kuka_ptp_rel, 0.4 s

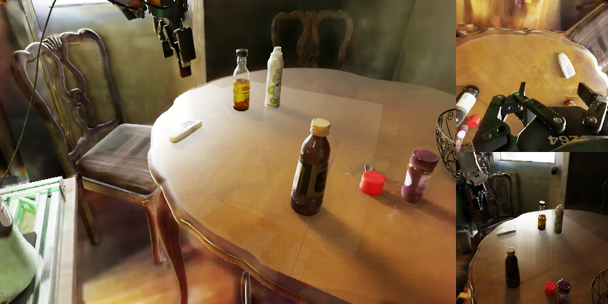R joints 16 -22 16 -153 18 142 8, 366 240 269, 9 18 -98, -16 97 16, 88. Camera 233 -405 485, 30 78 -55, 93 -36 0

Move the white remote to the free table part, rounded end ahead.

PTP_REL {A1 0.11, A2 8.65, A3 3.83, A4 3.72, A5 -3.86, A6 5.14, A7 0.90}
